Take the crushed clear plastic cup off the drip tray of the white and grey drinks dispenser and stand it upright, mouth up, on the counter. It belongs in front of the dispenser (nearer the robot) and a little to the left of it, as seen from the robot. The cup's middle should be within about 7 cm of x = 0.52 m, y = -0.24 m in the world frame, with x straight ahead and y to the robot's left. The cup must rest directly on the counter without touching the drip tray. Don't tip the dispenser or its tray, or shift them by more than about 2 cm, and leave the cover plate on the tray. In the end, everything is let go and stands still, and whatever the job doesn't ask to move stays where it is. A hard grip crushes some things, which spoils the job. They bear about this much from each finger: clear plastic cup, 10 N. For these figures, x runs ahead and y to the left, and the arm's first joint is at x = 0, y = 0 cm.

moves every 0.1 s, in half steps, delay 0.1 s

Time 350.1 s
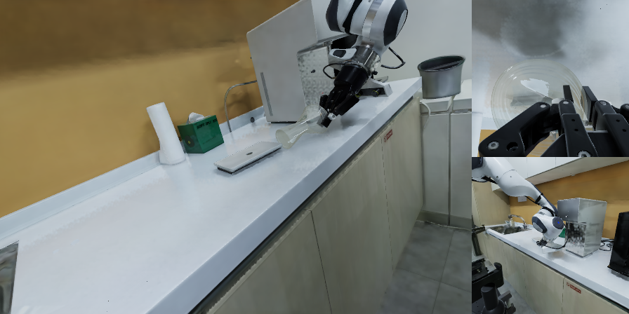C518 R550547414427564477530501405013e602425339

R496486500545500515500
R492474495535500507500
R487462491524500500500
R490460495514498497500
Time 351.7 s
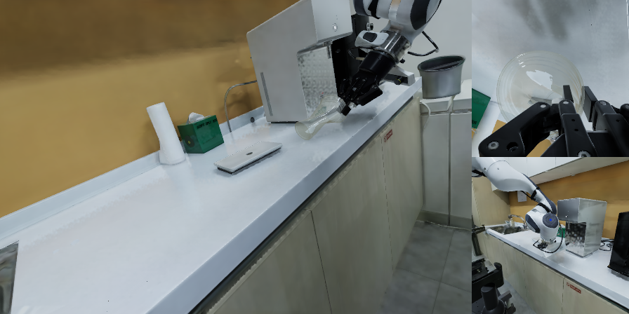C518 R569543422426567497527526407013e608421334

R574496545496490502500
R549496534496490504500
R540496531496490504500
R534496528496490504500
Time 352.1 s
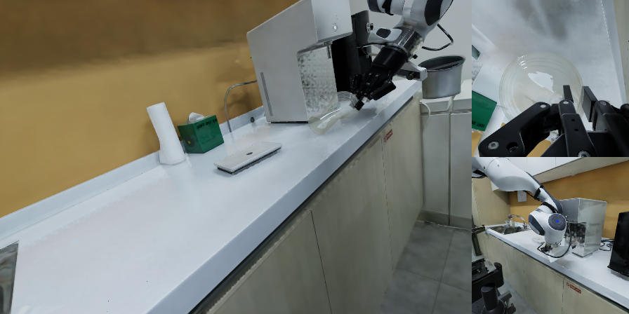C518 R580543427426567497527526407013e612423338

R532496524496490502500
R532494522494492502500
R532494520494492502500
R529494518494492504500e528520524
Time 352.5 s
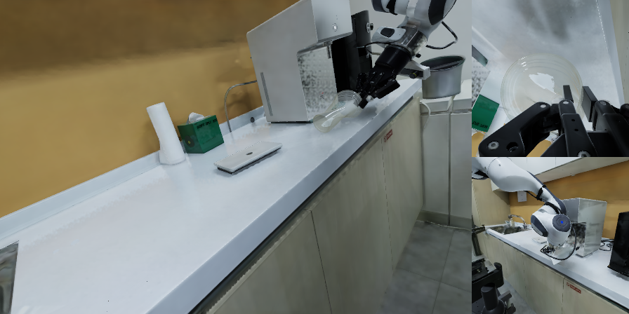C518 R584543430426567497527526407013e613425340

R525494514494492504500e530518522
R521494512494492504500
R519494513494492502500
R517494513494492502500
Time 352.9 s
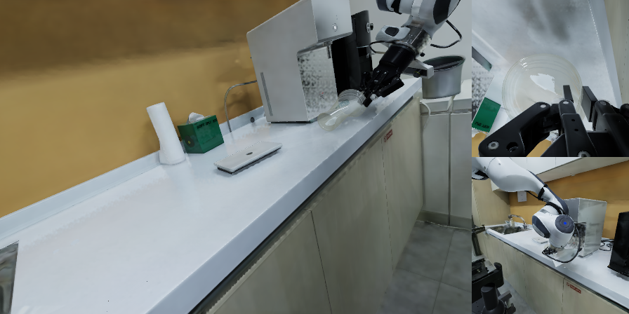C518 R588544432426567497527526407013e616426341

R513492511494492502500
R511492509494492504500
R509494507494494504500
R506494506494494502500
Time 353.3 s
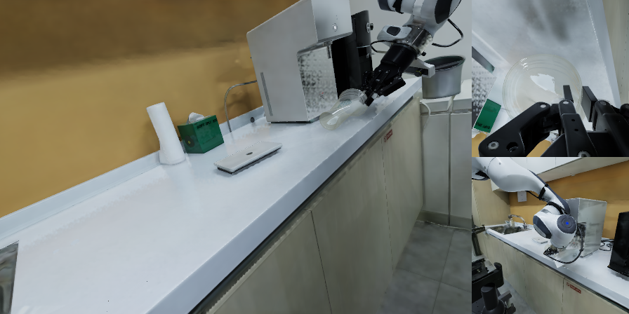C518 R590544433426567497528526408013e616426342

R504494504494494502500
R502492504494492502500
R502492504494492502500
R502492504494492502500
R502494506494496502500
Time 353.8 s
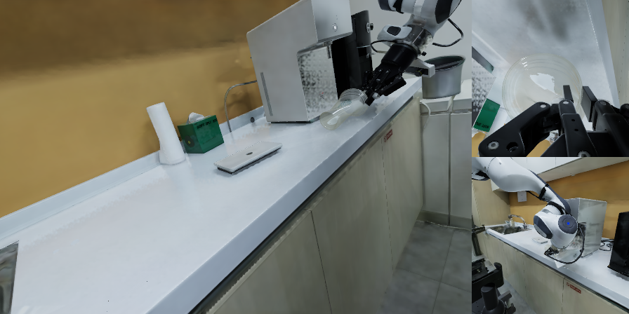C518 R590543433426567495529526408013e617427343

R502498504
hold
hold
hold
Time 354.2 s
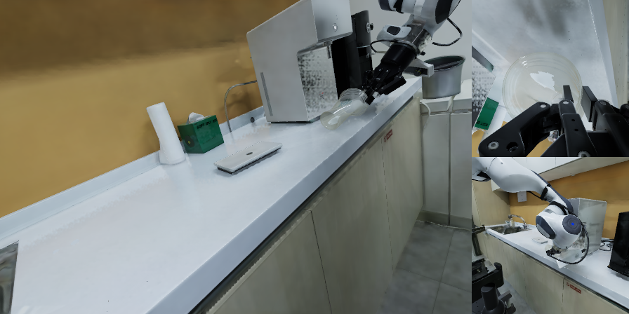C518 R590543434425566493530524408013e618428344

hold
hold
hold
hold
R502498498490492501515
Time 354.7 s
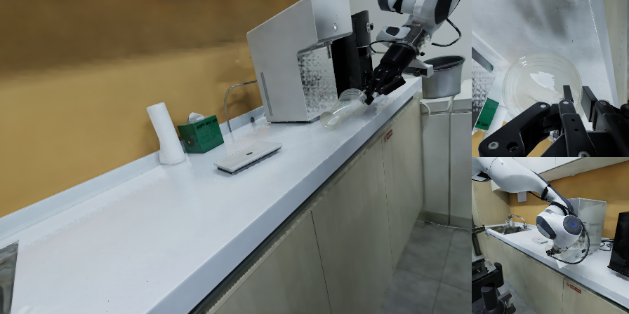C518 R590543434425566493530524408013e618429344

R504498496480484501515
R506500500472478502513
R509506507468476504500
R509512511466476505500
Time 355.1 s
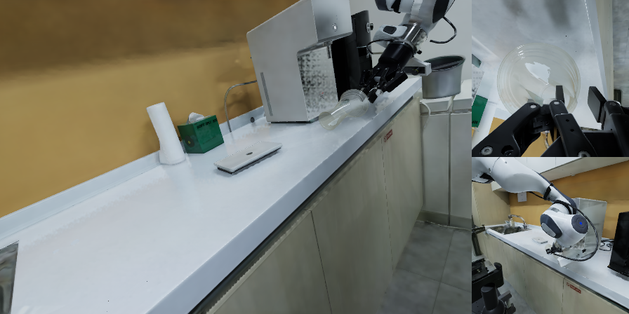C518 R590541431426564480537515408028e619431347

R509514513466474505500
R507516516466474505500
R505514516466474505500
R503512518476482504500
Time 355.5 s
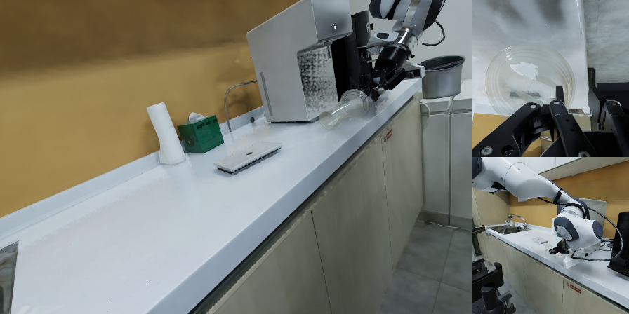C518 R591541430428557460548499412028e621441356

R501512520488488503500
R499510518496494502500
R499502514
R497498510
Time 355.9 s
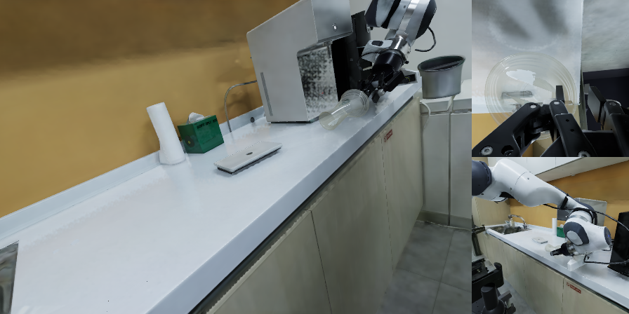C518 R592543431430553451553493416028e622450362

R497498508
R496500506
R496504502
R498504500
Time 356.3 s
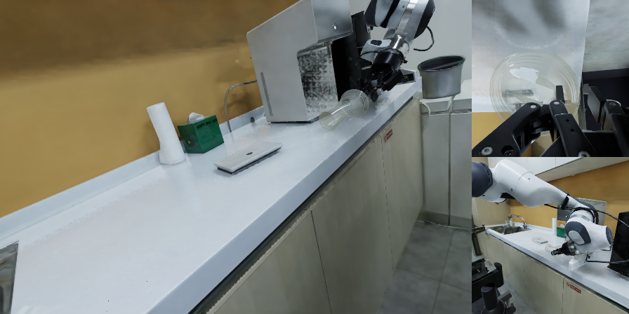C518 R592542432430552451554494416028e622451362

hold
hold
hold
hold
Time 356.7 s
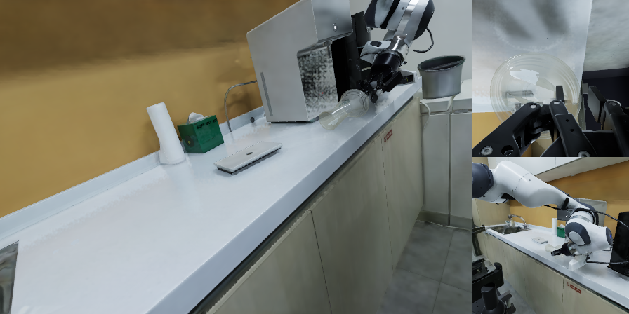C518 R592543432430552451554493416028e622452362

hold
R490500495502506504500
R479500490505514508500
R473500484505518512500
R466498480507522514500
R475494482509518511500
R477492482509514507500
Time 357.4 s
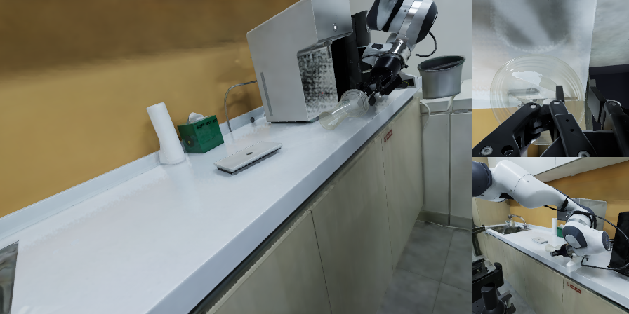C518 R589544431426549454550495413028e622450362

R477490484508510505500
R479490488508508503500
R483492491506508504500
R487494493506508504500
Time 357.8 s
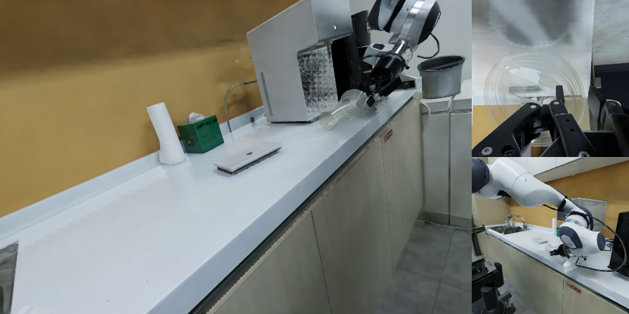C518 R587544430424548456548496412028e622448360

R491494493506508504487
R493494492506506502487
R492492497512514505489
R492490501519520511500
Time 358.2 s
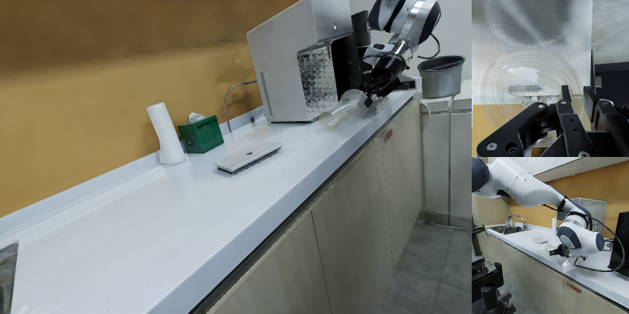C518 R587544429424548457547496412016e622447359

R490484499527526510500
R490478495529528508500
R491478491524522504500
R493480484516516503500e503442454
